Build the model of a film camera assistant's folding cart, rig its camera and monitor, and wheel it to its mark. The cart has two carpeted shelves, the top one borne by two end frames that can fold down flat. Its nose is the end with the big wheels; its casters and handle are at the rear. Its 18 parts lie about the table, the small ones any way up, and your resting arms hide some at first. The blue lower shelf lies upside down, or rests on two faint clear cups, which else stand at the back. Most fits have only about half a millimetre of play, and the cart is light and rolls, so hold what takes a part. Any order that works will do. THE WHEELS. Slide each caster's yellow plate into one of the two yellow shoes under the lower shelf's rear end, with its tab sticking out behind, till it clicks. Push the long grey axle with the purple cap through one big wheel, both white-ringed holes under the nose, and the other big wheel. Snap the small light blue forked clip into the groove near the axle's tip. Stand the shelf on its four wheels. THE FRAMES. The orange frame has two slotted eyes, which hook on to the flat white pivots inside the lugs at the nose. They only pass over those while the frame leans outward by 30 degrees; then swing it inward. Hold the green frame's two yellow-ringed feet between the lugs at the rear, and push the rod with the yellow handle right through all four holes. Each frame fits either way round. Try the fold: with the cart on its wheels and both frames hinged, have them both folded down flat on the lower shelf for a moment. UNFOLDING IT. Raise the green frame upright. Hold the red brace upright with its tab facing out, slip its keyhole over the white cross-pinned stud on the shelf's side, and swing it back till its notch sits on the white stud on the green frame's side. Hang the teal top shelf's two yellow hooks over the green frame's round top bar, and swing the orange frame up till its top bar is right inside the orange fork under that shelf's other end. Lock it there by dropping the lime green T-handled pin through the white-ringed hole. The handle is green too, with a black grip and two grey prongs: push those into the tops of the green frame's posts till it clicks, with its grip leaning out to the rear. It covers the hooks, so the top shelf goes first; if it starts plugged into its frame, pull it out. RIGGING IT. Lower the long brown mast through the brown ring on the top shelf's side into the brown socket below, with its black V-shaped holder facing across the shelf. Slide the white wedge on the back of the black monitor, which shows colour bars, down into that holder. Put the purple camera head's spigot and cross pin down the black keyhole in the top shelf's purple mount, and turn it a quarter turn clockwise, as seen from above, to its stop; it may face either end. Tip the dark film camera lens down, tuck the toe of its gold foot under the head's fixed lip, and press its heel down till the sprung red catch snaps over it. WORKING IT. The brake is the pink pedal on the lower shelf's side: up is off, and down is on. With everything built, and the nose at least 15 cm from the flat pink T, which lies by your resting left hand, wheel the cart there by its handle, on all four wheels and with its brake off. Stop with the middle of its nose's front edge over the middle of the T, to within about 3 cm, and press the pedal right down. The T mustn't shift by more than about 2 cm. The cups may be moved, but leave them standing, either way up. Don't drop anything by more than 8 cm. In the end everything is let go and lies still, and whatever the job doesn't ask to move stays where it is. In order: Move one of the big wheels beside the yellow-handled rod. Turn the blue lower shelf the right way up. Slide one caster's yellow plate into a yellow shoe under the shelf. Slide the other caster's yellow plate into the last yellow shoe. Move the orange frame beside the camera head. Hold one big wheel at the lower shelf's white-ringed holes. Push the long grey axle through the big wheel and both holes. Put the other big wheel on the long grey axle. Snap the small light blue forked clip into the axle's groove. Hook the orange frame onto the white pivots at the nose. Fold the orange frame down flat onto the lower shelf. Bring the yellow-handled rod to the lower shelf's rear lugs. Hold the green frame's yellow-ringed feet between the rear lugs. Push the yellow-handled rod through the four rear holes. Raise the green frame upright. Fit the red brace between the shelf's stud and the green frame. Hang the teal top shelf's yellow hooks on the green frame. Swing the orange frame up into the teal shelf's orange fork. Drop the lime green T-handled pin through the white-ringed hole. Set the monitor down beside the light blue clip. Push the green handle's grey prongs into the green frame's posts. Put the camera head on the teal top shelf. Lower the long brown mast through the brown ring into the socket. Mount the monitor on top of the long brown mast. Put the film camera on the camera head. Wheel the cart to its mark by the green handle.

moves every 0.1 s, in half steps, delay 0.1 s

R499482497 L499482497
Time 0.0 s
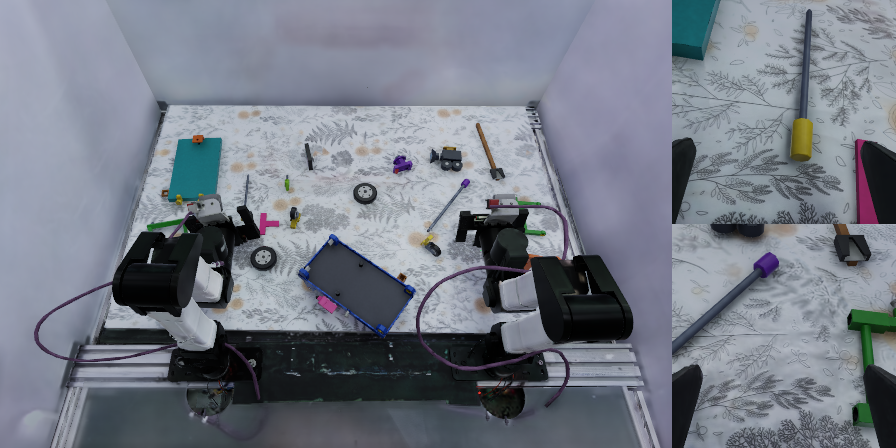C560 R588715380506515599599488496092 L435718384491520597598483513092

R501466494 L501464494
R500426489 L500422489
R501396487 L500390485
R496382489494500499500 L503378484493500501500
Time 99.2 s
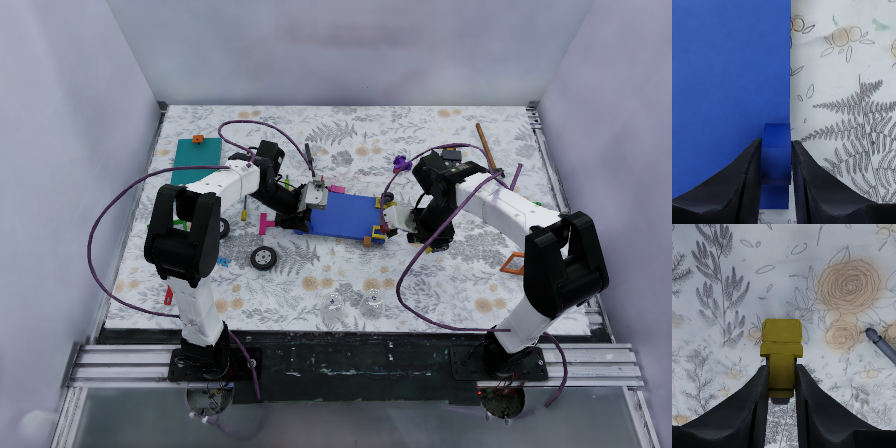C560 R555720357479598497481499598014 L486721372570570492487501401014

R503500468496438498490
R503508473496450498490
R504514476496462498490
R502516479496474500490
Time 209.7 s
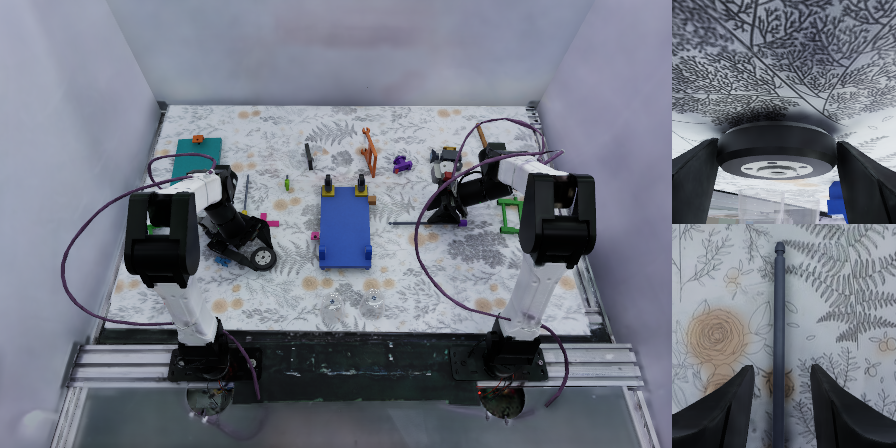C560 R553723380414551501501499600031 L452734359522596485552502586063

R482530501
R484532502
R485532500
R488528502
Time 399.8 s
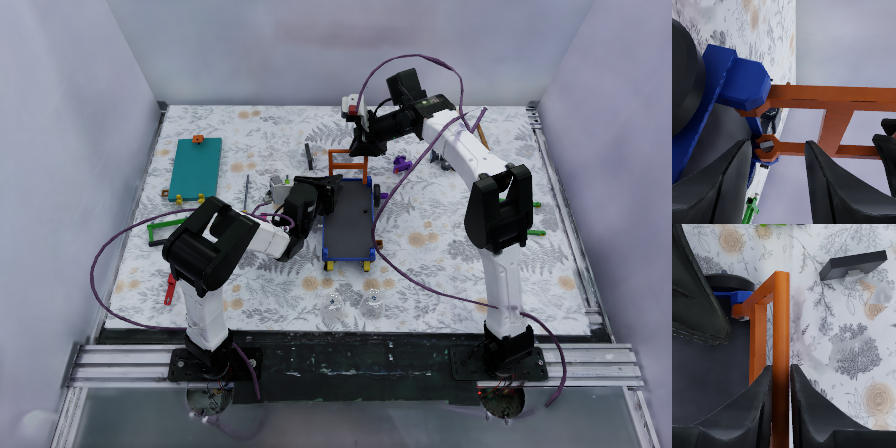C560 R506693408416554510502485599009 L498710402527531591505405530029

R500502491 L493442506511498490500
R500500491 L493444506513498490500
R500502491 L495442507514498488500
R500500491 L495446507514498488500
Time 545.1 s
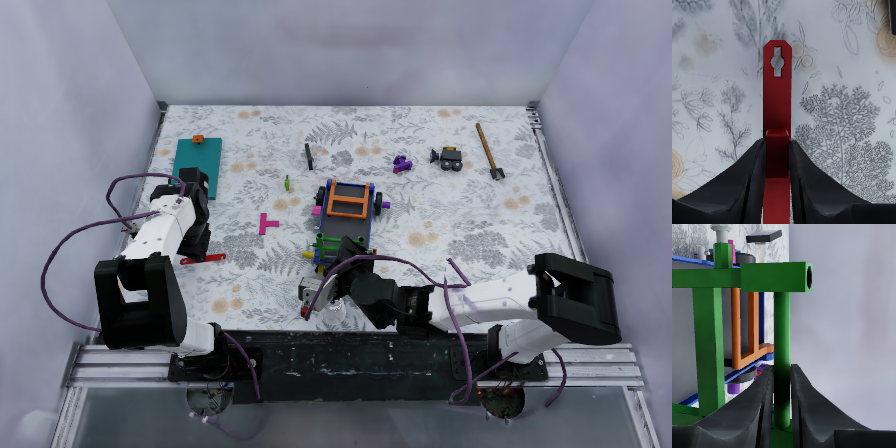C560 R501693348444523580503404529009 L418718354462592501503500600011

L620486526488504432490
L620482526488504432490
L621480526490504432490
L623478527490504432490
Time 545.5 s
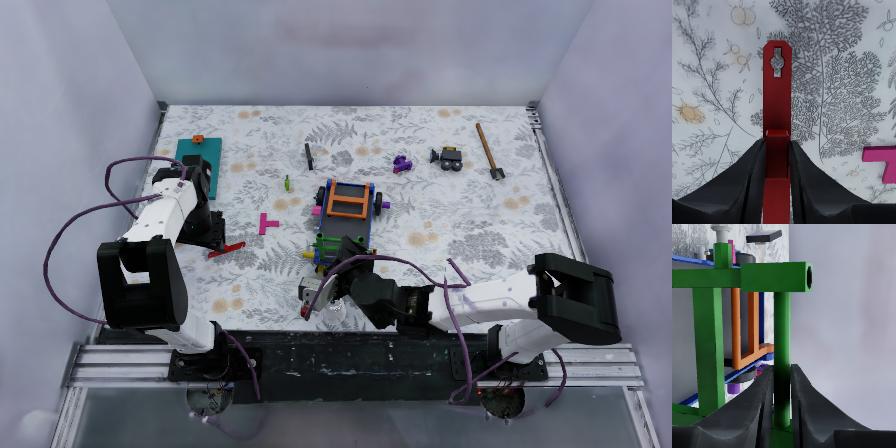C560 R501693348444523580503404529009 L432717359488599498505502600011

L623476527491504431490
L623472529491504431490
L622470531491504431490
L622466531491504431490
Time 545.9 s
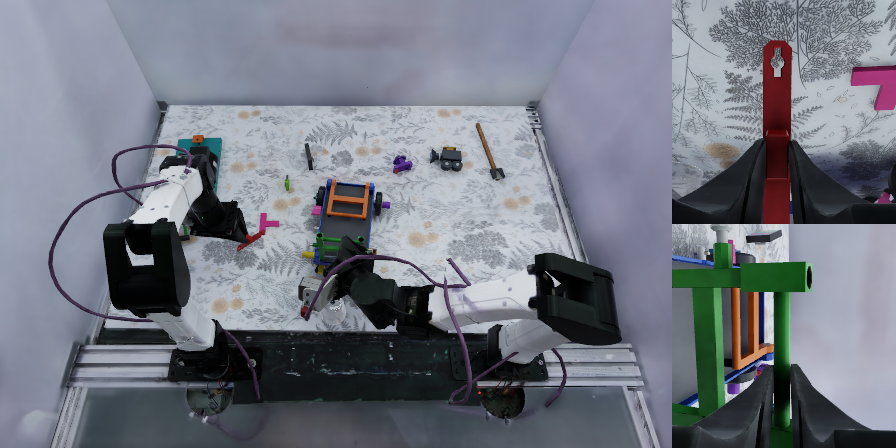C560 R501693348444523580503404529009 L446716364515599496508503600011

L622464531492504429490
L620462530491504431490
L613462531494502434490
L594462530496502444490
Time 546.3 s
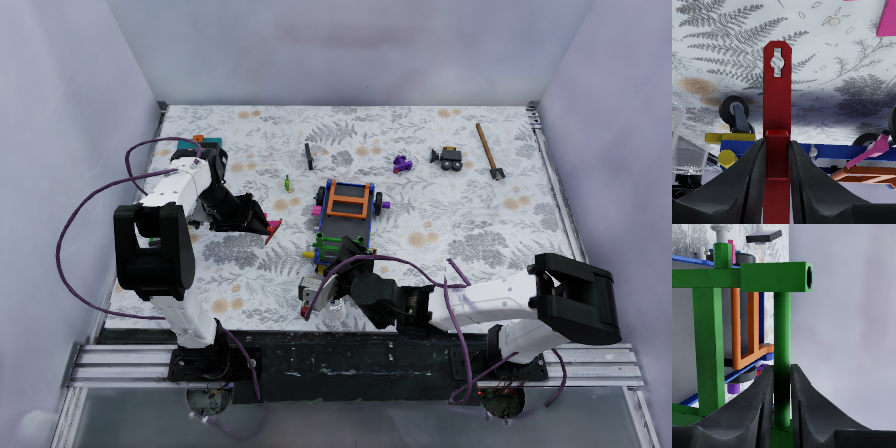C560 R501693348444523580503404529009 L460715367540591491511505599011

L584464528498500449490
L571464527498500455490
L567466527499500458490
L560468524497500462490
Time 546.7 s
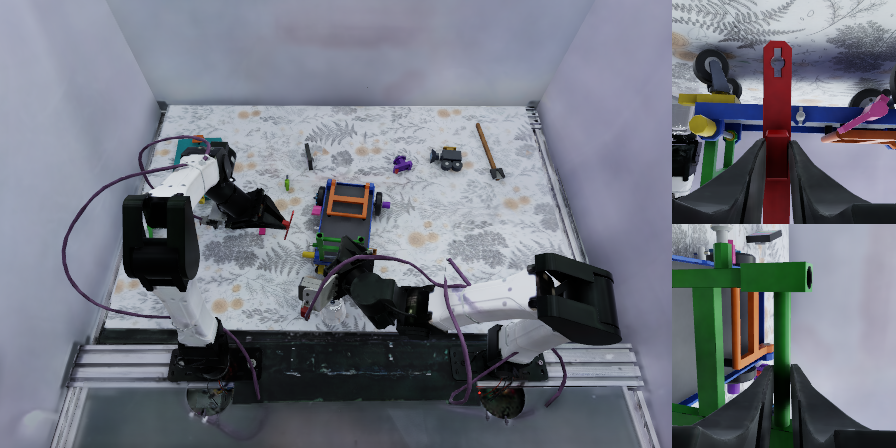C560 R501693348444523580503404529009 L468714370554584490513504599011

L552468520497500466490
L543470516497500471490
L541470516499500473490
L542472514499500473490
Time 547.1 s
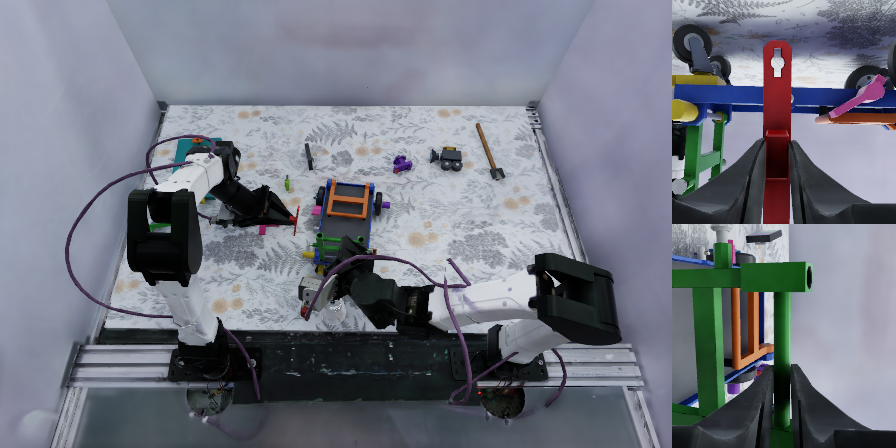C560 R501693348444523580503404529009 L472713371560579490513503599011

L544472515497502472490
L543474516497502472490
L538474514497502477490
L530474511498500480490
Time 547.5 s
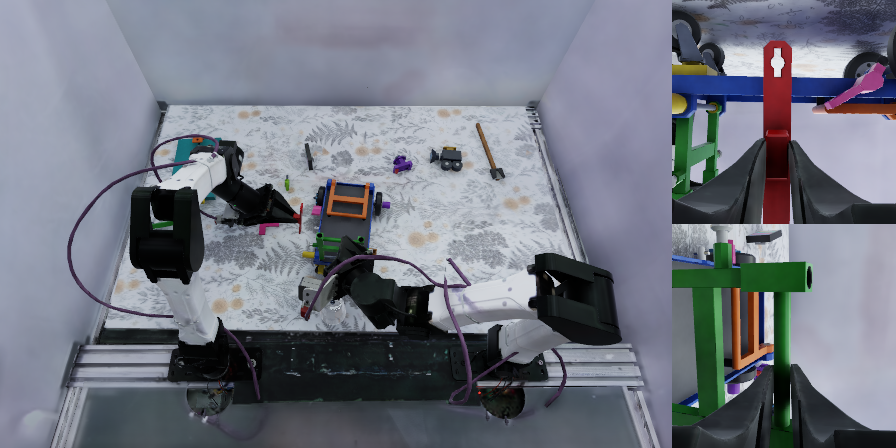C560 R501693348444523580503404529009 L475713373564576489514503599011

L527474507497500481490
L525474508497500481490
L523476508498500484490
L523476508498500484490
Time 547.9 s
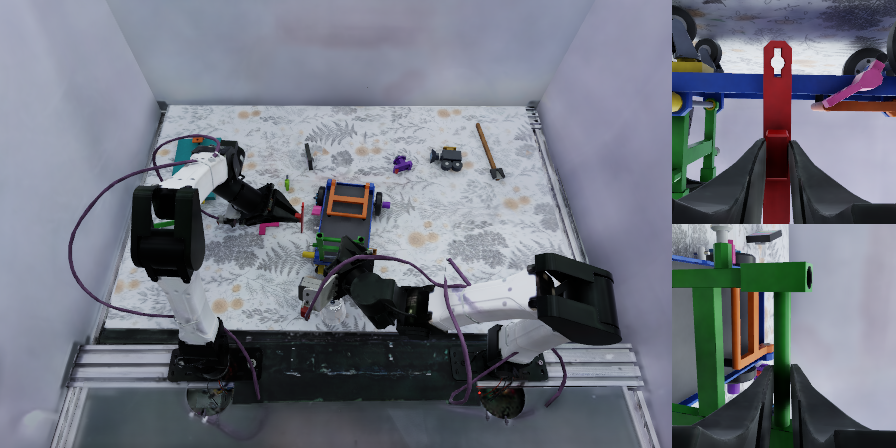C560 R501693348444523580503404529009 L475712373565575489513502599011

L520480504497500486490
L516484503497500488490
L509490500497500492490
L505494498
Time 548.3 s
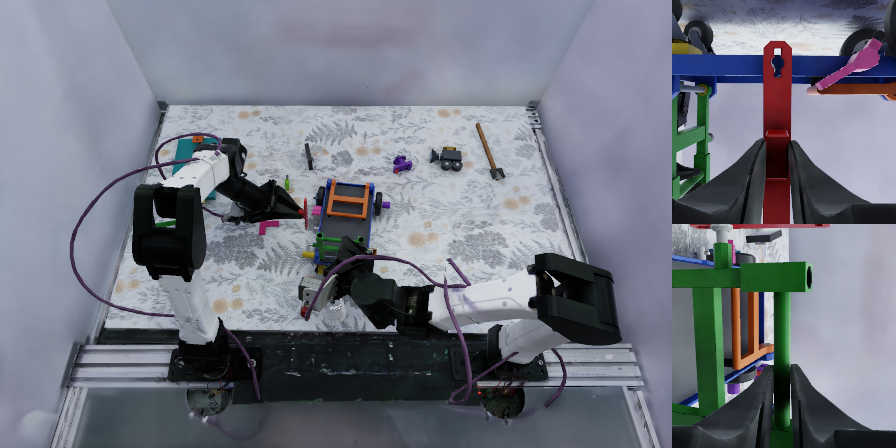C560 R501693348444523580503404529009 L478710374569572489514502599011

L502498496
L500500496
L497500497
L497502497
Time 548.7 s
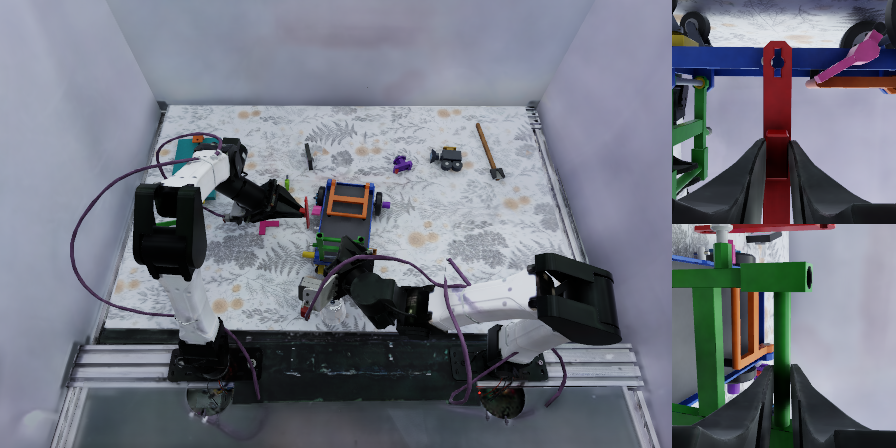C560 R501693348444523580503404529009 L478709374570571489514502599011

hold
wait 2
L504502495
L509502493501498498490
L513504490
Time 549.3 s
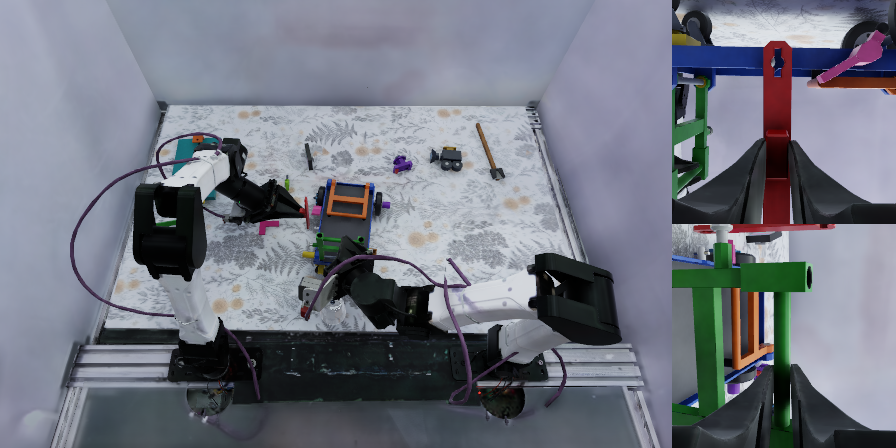C560 R501693348444523580503404529009 L479709374570571488514503599011

L516504487
L512498492
L508492497506498496490
L504490502508498497490
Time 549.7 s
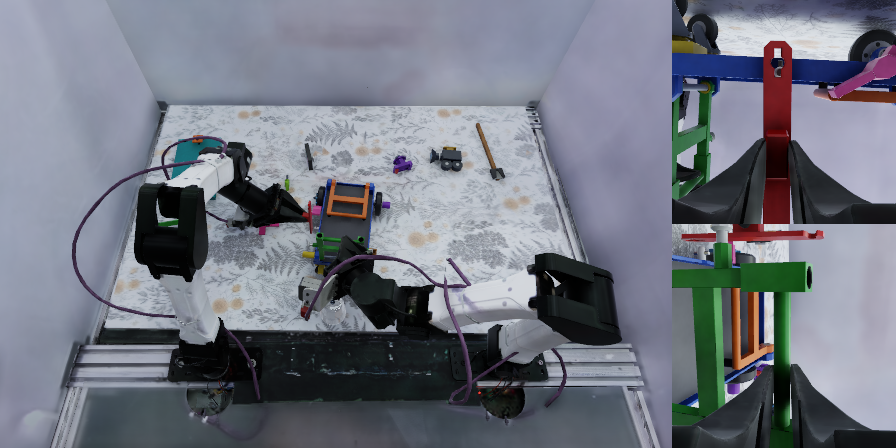C560 R501693348444523580503404529009 L480711372570571487513505599011

L502490501508498497490
L503492499505498498490
L501490498505498498490
L501492498
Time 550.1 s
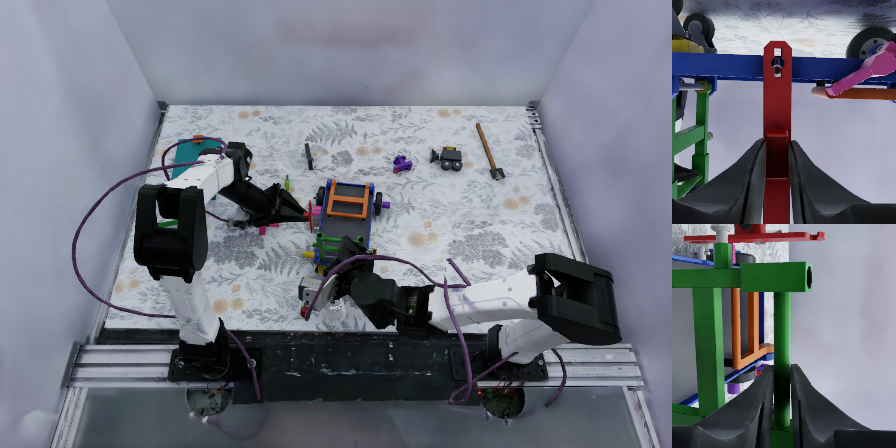C560 R501693348444523580503404529009 L480711372570570488513504599011

L502494501
hold
hold
hold
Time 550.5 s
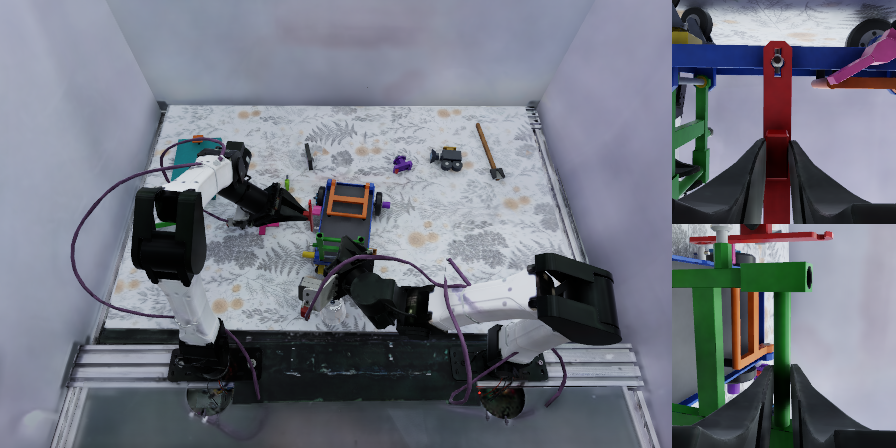C560 R501693348444523580503404529009 L481709372571570490512502599011

hold
hold
L498502499
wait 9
L497504501
L496504500
L497504501
hold
hold
hold
hold
hold
hold
hold
